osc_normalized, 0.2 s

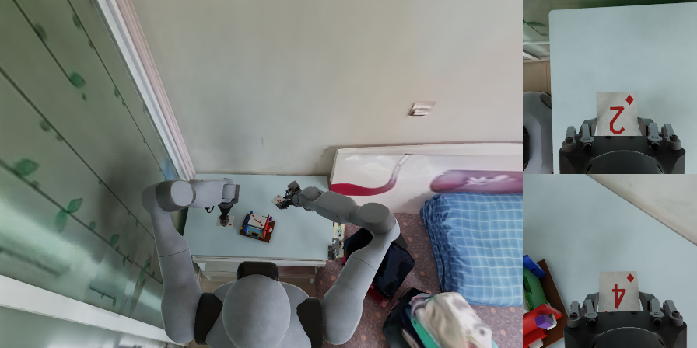R 619 -80 78, 39 41 -83, 72 -69 0, 59. L 483 198 120, 0 13 -99, 100 -2 0, 60. Camera -103 -24 1396, 56 3 -83, 3 -100 -2

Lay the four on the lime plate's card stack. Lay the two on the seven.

[-0.144, -0.032, 0.055, 0.011, 0.005, 0.153, -0.02, 0.019, -0.175, -0.001, 0.001, -0.003, -0.065, -0.03]
